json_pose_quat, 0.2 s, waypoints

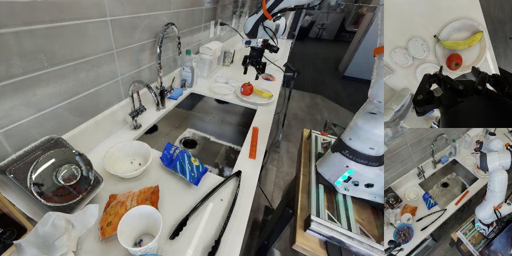R 448 -441 286, 1 0 -100, -87 50 -1, 88. Camera 272 637 677, 35 -72 -60, -88 -48 6
{"arm": {"position": [0.448, -0.441, 0.286], "rotation": [0.002, -0.502, 0.865, -0.002], "gripper": 0.088}}

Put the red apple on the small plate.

{"arm": {"position": [0.450, -0.438, 0.262], "rotation": [0.001, -0.502, 0.865, -0.001]}}
